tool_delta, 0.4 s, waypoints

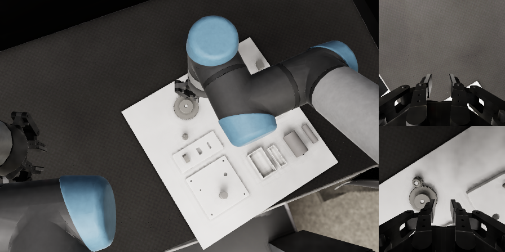R 35 754 228, 0 100 0, 100 0 2, 25. L -273 608 69, 0 100 0, 6 0 100, 28. Camera 833, 0 98 21, 100 0 0

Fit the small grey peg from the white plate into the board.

R506528479500500548501 L500500500500500500499
